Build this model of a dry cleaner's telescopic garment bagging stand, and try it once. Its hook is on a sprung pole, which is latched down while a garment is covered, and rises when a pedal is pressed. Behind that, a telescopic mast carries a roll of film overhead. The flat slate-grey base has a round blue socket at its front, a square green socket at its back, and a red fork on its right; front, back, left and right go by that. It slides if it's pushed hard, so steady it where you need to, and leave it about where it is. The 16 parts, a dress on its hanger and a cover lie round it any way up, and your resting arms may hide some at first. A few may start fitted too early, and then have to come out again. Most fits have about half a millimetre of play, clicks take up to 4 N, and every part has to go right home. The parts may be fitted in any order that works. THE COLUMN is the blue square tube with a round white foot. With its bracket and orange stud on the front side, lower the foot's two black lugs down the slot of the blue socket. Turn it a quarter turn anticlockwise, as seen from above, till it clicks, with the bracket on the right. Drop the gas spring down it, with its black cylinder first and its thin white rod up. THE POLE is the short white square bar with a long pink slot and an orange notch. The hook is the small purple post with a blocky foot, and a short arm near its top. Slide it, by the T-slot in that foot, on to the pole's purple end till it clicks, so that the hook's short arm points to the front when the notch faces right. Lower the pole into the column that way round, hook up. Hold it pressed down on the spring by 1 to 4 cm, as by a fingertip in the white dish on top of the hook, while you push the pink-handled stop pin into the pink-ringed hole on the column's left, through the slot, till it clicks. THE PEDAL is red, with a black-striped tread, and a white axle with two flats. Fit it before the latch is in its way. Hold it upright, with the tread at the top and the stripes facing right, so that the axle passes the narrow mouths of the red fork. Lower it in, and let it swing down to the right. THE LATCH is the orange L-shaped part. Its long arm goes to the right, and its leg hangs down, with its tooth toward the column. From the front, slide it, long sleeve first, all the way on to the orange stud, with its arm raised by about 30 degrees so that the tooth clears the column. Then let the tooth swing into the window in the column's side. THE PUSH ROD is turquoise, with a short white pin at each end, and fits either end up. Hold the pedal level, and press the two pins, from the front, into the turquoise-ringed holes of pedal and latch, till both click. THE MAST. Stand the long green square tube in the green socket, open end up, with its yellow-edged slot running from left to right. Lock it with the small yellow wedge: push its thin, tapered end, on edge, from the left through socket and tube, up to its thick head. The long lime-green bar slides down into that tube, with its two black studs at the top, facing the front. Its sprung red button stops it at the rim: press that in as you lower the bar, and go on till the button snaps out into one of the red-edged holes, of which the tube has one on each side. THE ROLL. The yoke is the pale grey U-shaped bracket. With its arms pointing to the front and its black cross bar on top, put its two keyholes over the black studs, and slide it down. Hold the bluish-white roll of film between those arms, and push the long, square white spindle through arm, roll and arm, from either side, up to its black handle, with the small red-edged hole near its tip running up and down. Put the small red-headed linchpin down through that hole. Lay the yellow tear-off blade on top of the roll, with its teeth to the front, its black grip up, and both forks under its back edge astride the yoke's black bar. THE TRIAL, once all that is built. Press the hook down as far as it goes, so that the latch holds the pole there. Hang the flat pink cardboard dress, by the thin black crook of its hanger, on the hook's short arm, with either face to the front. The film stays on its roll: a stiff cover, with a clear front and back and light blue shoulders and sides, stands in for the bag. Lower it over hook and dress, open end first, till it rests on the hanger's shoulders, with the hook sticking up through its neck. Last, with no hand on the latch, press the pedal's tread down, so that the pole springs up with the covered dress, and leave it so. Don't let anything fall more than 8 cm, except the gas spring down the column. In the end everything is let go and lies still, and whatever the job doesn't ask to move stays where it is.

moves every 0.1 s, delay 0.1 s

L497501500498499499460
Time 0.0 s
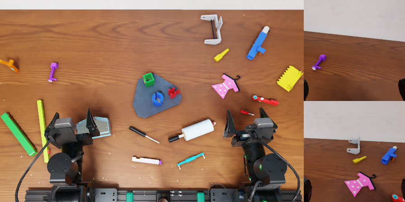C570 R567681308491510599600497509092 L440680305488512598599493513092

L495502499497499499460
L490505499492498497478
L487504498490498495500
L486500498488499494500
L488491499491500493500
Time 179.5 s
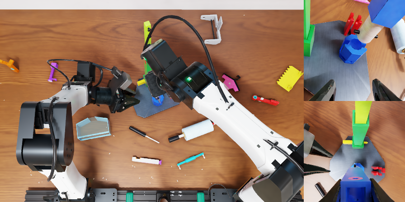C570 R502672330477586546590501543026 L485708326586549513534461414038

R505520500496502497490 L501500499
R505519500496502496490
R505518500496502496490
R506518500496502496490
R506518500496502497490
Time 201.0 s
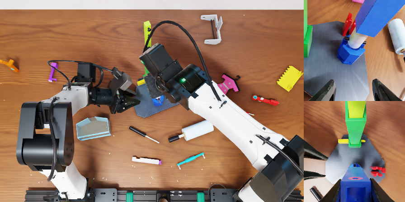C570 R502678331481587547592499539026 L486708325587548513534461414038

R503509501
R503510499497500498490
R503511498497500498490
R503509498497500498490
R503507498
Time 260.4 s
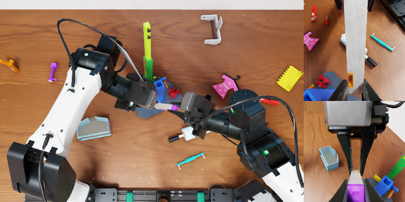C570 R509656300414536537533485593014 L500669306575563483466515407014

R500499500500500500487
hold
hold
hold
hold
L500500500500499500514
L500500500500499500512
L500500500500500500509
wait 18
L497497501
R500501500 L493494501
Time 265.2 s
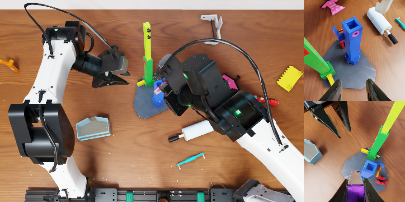C570 R505657317449572547568501573014 L480678330578562494492500400025

R499498525490521493490
R499499524491521493490
R500499519494516496490
R499501516495514497490
R500502513495512496490
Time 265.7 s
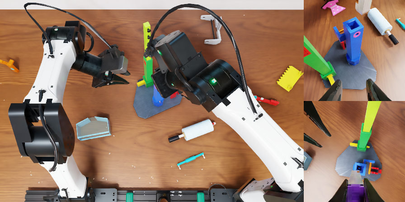C570 R503657325468583546583501556014 L480678330579562494492500400025

R499503511496510497490
R499507508498507498490
R500509505498505498490
R501509503499504498490
R500509502499503499490
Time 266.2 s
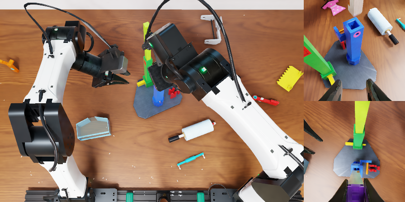C570 R503658329474586545587501548014 L480678330579562494492500400025

R501509501
R500511501
R501512500
R502512499498502498490
R502511498498501498490
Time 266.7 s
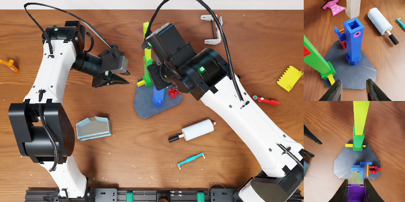C570 R503658329474585545588502547014 L480678330579562494492500400025

R502510499498501498490
R502510499498501497490
R502510499499501497490
R502510499
R502508499
R501503500
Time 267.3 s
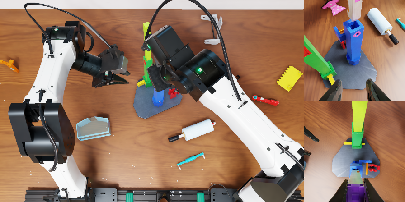C570 R503661329476586545588500547014 L480678330579562494492500400025

hold
hold
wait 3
R500501499
R500502499
R500503500
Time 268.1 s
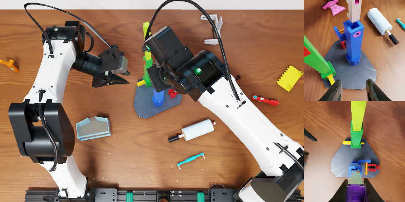C570 R503662329477587544589499546014 L480678330579562494492500400025

R500503500
R500502500
R500501500
R500499500
hold
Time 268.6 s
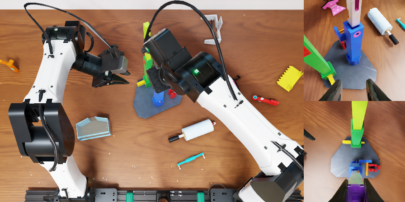C570 R503664329477587544589499546014 L480678330579562494492500400025

hold
R501498499
R501497499
R501497499
R500496499
R500496500
R500496500
R500496500
R501497500
R500497500
R500497500
R500497500
R500497500
R500497500
R500498500
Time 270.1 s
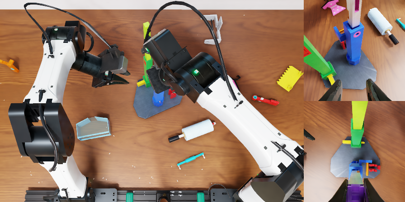C570 R503664329477587544589499546014 L480678330579562494492500400025

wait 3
R500500500
R500501500499500500490
R500503500
R500504500
R500505500
R500506500
R501506500
R501506499
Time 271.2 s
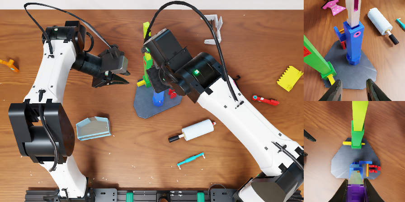C570 R503663329477586545589500546014 L480678330579562494492500400025

R501507499
R501507499
R501507499
R501506499
R501504500
R500502500
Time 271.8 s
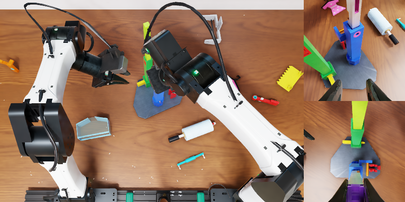C570 R503665329477587544589499546014 L480678330579562494492500400025

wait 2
R500502500
R500502500
R500504500
R500505500500501500490
R500508499
R500508499
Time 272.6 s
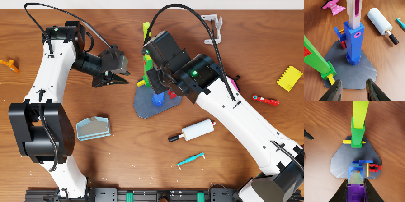C570 R503666329477587544589500546014 L480678330579562494492500400025

R501508500
R502506500
R502504500
R502503500
R502502500
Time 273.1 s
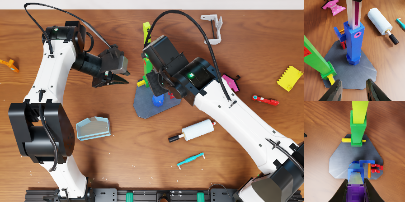C570 R503671329478587543589500546014 L480678330579562494492500400025

R502503500
R502502500
R502502500
R501499499
R501497499
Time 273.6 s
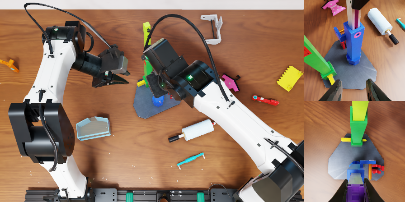C570 R503673329478587544589500546014 L480678330579562494492500400025

R502498500
R502497500
R502498500
R501498500
R501498500
R501498500
R501498500
R501498501
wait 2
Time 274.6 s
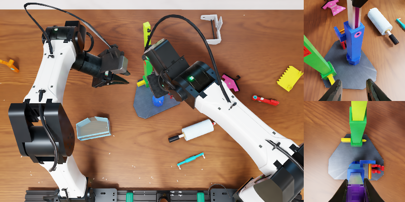C570 R503673329477587544589500546014 L480678330579562494492500400025

hold
R500500500500500500514
R500500500500500500512
R500500500500500500510
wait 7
R501497498
R501495496
R505486491
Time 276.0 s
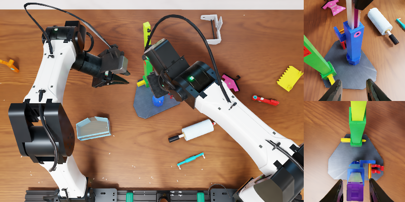C570 R503673329477587544589500545025 L480678330579562494492500400025

R508478487
R516474487499502500500
R522472490500504501500
R531482494499506502500
R537492497498507502500
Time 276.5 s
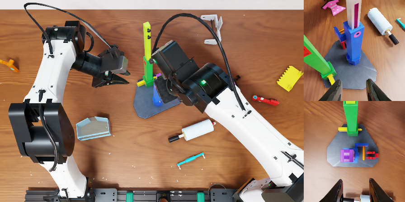C570 R510667323480588542590499544025 L480678330579562494492500400025

R534501498497506501500
R534512494494505500500
R535516493492505500500
R538516493492505499500
R538514493493504500506
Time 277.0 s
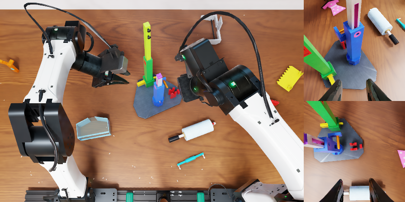C570 R525666322484589542595502532025 L480678330579562494492500400025

R538515492493503500506
R540516492493503500500
R527513493494501500500
R526513493494501500500
R530515492493501500500
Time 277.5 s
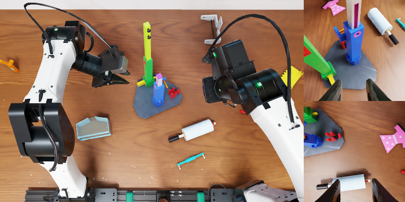C570 R541670321488592539597503522031 L480678330579562494492500400025

R538517491492503500500
R527513493494501500500
R525514493494500501500
R529515492494501501500
R537518491493503501500
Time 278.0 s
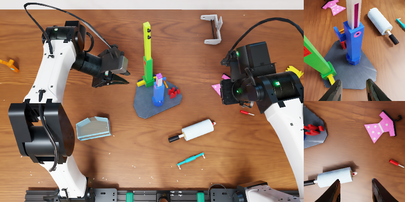C570 R555674319492594534599503514031 L480678330579562494492500400025

R525514493494500501500
R524514493494500501500
R528516492494500502500
R536520491493503501500
R525516493494500501500
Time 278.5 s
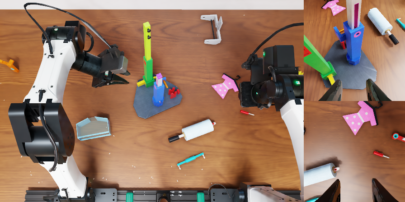C570 R569679317496595530600503505031 L480678330579562494492500400025

R524516494494500502500
R528519494493501502500
R536524493492503502500
R524521494493500503500
R524521495494500503500
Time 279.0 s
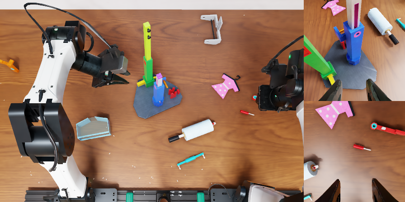C570 R583683315499597525600502496031 L480678330579562494492500400025

R527521496494500503500
R535525495493502503500
R524521496494500503500
R524521496494500503500
R528522496494501503500
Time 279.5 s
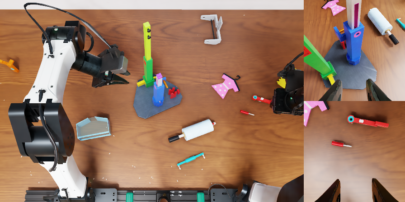C570 R596688313500598519599502490031 L480678330579562494492500400025

R536525495494503503500
R526518498496501502500
R527516499496501502500
R532517499496502501500
R541521499496504501500
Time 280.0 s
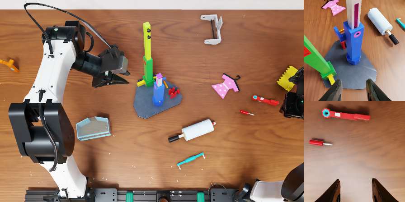C570 R607695311499599513598503483031 L480678330579562494492500400025

R530515500497502501500
R531514500497502500500
R534515501497502500500
R541519499496504500500
R531517498496502501500
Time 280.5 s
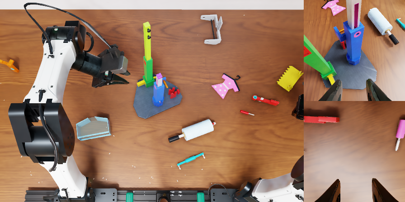C570 R620702310500600509597502475031 L480678330579562494492500400025

R528515499497501501500
R527513501498501500500
R528514500497502500500
R524514499497501501500
R521513499498501501500
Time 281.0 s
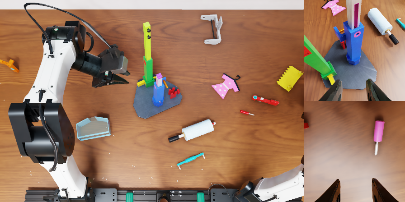C570 R630707309501600504595501469031 L480678330579562494492500400025

R517511500
R515510500499500501500
R514509501
R514510501498500501500
R514510501
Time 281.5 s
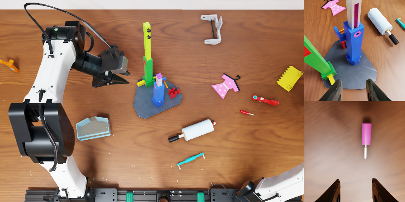C570 R634709308501600503594500467031 L480678330579562494492500400025

R514510500
R511509499
R508508500
R507507501
R506506502
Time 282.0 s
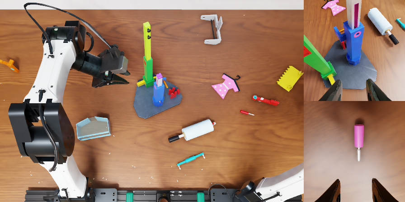C570 R637710308501600502594500466031 L480678330579562494492500400025

R506506502
R506506501
R504506500
R502503500
hold
hold
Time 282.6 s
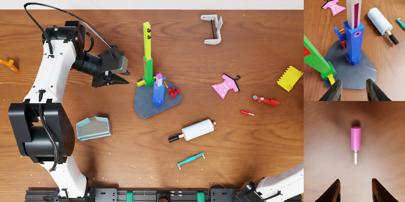C570 R638712308500600501595500467031 L480678330579562494492500400025

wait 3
R499504501
R499506502500499500500
R498514502
R497520501
R494524498
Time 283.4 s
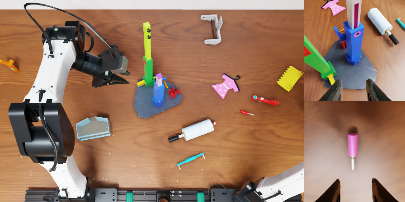C570 R640713310503600503595499468031 L480678330579562494492500400025

R490526494497499502500
R489520494497499502500
R489517494497499502500
R490516495497499502500
R490517495497499503500
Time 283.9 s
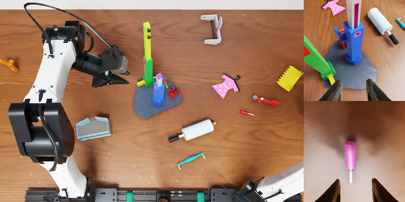C570 R640719311503600504595498468031 L480678330579562494492500400025

R489515495497499503500
R490514496498499502500
R490514496498499502500
R489514495497499502500
R489514494497499503500
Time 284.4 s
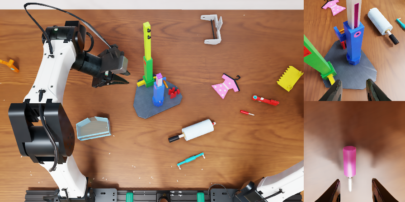C570 R641722311503600504595498468031 L480678330579562494492500400025

R489512495497499503500
R490510496498499502500
R490508496498499502500
R490507495498499502500
R489507495497499502500
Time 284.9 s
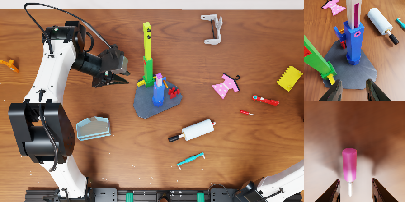C570 R640724311503600504595498468031 L480678330579562494492500400025

R489507495497499502500
R492505496
R496502498
R497501499
hold
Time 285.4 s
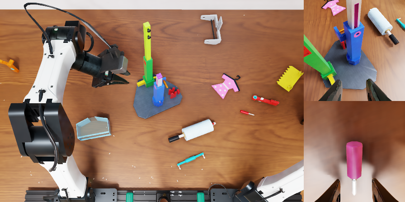C570 R639725309501600502595500468031 L480678330579562494492500400025

hold
hold
R500499501500500500469
R500499501500500500469
R500499501500500500491
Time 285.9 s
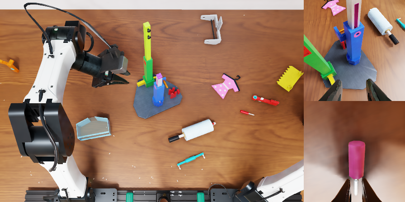C570 R638726309501600501595500468007 L480678330579562494492500400025

hold
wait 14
R501497500 L504495494499498500500
R500495499 L507491489499495500500
R498486500500499500497 L515480477496488501500
R497477501501498499498 L522466468494482501500
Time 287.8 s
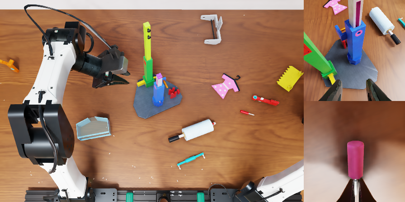C570 R638725309500600501595500468004 L480679330578562497496500400025

R493472505505494497498 L530461465492479500510
R489468508509491496497 L532465467488476500510
R487472506509490496497 L525479474485478500505
R477480504509487498497 L526486478483477500500
R471486504510483499497 L528488483484475501500
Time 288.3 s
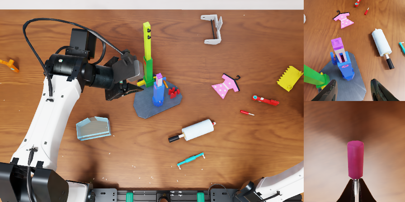C570 R635716310504600506597498475004 L492664320577562515519500402034

R473489504509484500497 L525490484486479501500
R473486506511483499497 L526490488487477501500
R471486506512483498497 L529493493488475501500
R472488504510484499497 L526496494489477502500
R472487505511483499498 L526497498489476502500
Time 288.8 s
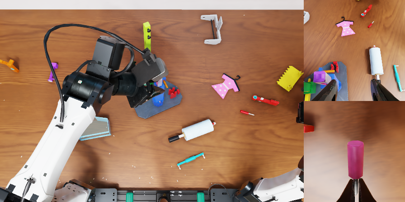C570 R625712312504598519600497494004 L507659316573564524540489409034

R472489506511483499497 L529496504491475502500
R471489504510483499497 L530493507493476501500
R469488506512482499497 L532495515495477501500
R467487506513481499497 L533499521496478501500
R471489504511483499497 L527501519497483500500
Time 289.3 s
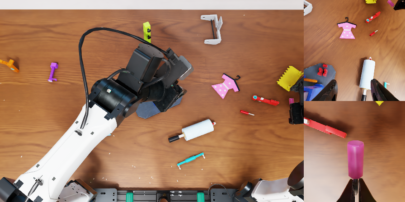C570 R617708315503595531599494510004 L520659316565568532558483420034

R468488505512482499497 L519503517499487500500
R465487506513480498497 L514502515501490499500
R459485506514477498498 L511497510502494499500
R458484507515476498498 L506495506501496499500
R459485507515475498498 L504492504502497499500
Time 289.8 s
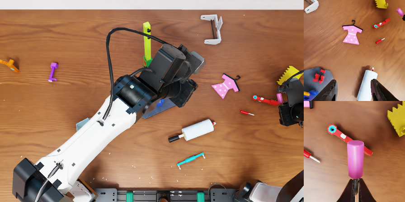C570 R604702318497588547593486533004 L526663321560571537567481428034

R458486507515475498497 L504491503502498499500
R458485506515475498497 L504491503502498499500
R457485505515475498498 L504491502
R457485505515475498497 L503494501
R457486505515475498497 L501498501
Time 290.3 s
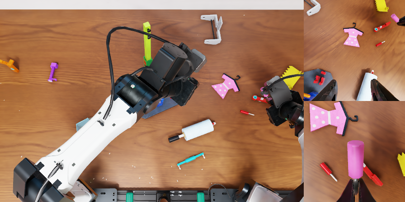C570 R592696322487580559581475552004 L527662322560570539568481429034

R457486504515476498498 L501499501
R457486503515476498497
R457486502515476498497
R458487502515476498497
R458487502514476497498
